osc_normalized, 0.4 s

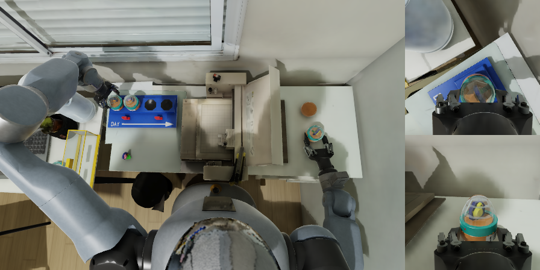R 375 -416 22, 95 9 -31, 10 -100 -1, 64. L 508 445 66, 0 1 -100, 86 -51 0, 64. Camera 145 9 1002, 22 5 -97, 1 -100 -5

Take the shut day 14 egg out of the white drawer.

[0.000, 0.000, 0.000, 0.000, 0.000, 0.000, 0.55, 0.000, 0.000, 0.000, 0.000, 0.000, 0.000, 0.45]
